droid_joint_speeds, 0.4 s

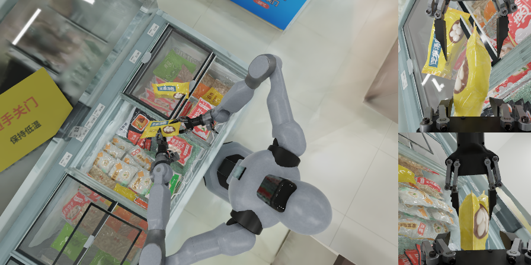R joints 35 46 -116 112 37 11 39, 509 -27 485, 69 69 -23, 61 -37 71, 76. L joints -38 -42 94 -106 -13 12 9, 551 27 480, 50 -56 -66, -58 35 -74, 57. Camera 320 21 1627, 4 -9 -99, -85 -52 2

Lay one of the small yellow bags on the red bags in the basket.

[0.01, 0.00, 0.00, 0.01, -0.01, -0.01, 0.01, 0.11, 0.00, 0.00, 0.00, 0.00, 0.00, 0.00, 0.00, 0.81]
